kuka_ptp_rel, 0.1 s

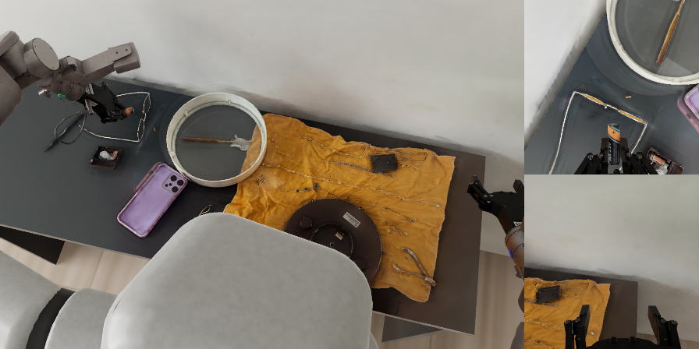R joints -23 29 24 -124 23 49 18, 426 -353 179, 81 14 -57, 16 -99 0, 70. L joints -46 72 63 -79 -25 26 -56, 442 409 73, 21 -32 -92, -84 -55 0, 13. Camera 19 -18 1023, 35 9 -93, 25 -97 0

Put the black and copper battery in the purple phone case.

L: PTP_REL {A1 0.32, A2 1.20, A3 0.57, A4 -1.72, A5 1.24, A6 -3.12, A7 -1.18}
L: GRIP(0.0)
